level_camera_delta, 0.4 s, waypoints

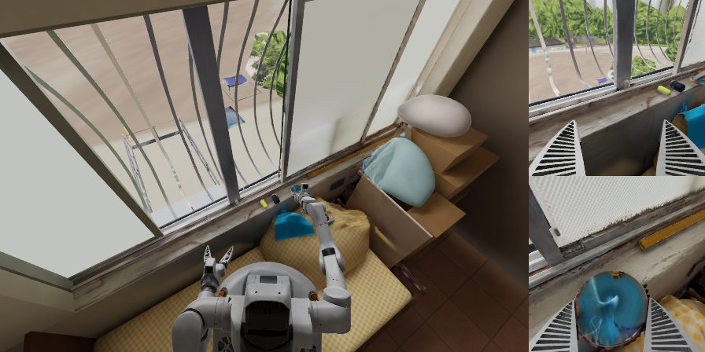R 229 1249 884, 0 68 73, 100 5 -5, 99. L -247 1139 449, 3 38 92, 100 -1 -2, 119. Camera 1675, -1 77 64, 100 1 0

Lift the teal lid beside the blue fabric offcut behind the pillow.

R460508508502500502496
